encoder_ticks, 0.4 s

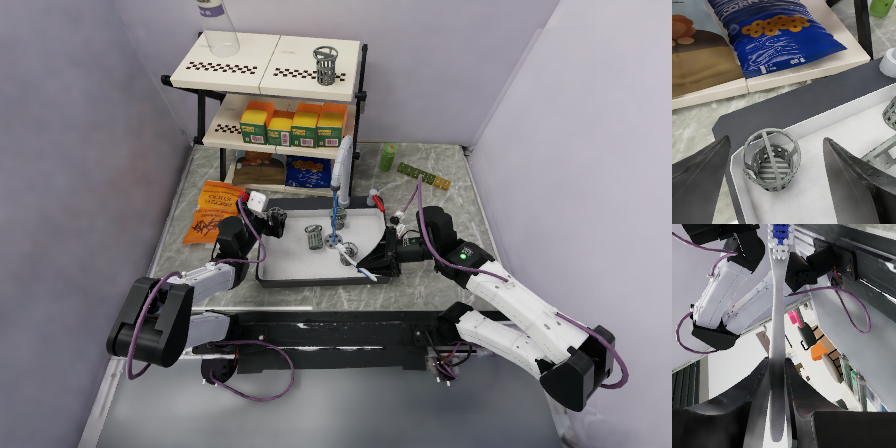R joints 33 52 38 -20 -45 84, 125 -51 234, 10 92 -39, -34 -33 -88, 13. L joints -14 73 17 49 11 2, 348 196 136, 91 -40 -12, -41 -91 0, 77. Camera -131 33 864, 51 -3 -86, -3 -100 2
2421,2635,2482,1817,1534,3001,13,1891,2882,2242,2603,2174,2070,77

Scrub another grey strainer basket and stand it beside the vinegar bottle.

2421,2635,2482,1817,1534,3001,0,1894,2973,2248,2686,2176,2069,77
